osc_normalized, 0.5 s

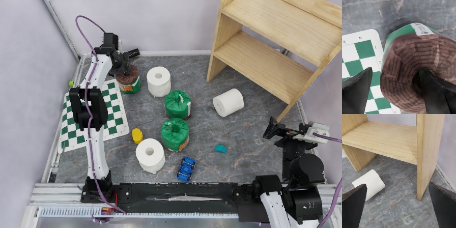R 173 -337 297, 97 -23 5, -22 -97 -10, 89. L 545 294 99, 52 6 -85, 10 -100 -1, 67. Camera -161 11 951, 49 3 -87, 1 -100 -3

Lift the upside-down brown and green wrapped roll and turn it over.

[0.000, 0.000, 0.000, 0.000, 0.000, 0.000, -1.00, -0.001, -0.004, -0.003, 0.000, 0.000, 0.000, -0.48]
